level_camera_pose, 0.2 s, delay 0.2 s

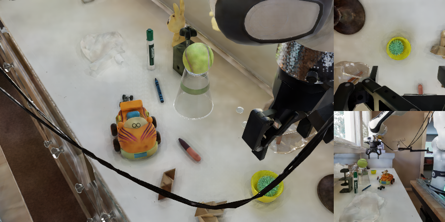R 181 450 349, 1 100 0, -88 1 -48, 88. Camera 603, 0 73 69, 100 0 0
R545613337501600500412501452088

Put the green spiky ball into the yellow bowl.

R547613337501600499412501452088
